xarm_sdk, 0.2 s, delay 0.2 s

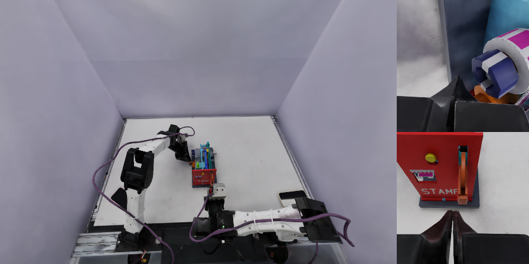R 169 -25 155, 96 2 -27, 1 -100 -3, 4. L 383 76 50, 0 -59 -81, -1 -81 59, 0. Camera -55 41 878, 62 -2 -79, -4 -100 0
right.set_servo_cartesian([168.6, -24.7, 154.7, -173.2, -74.2, -5.7])
right.set_gripper_position(35)
left.set_servo_cartesian([382.6, 75.9, 49.6, 143.9, -0.4, -0.2])
left.set_gripper_position(0)

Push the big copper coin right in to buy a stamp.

right.set_servo_cartesian([175.9, -34.7, 164.7, -181.3, -77.9, 1.4])
right.set_gripper_position(25)
left.set_servo_cartesian([382.5, 76.0, 49.6, 143.9, -0.3, -0.2])
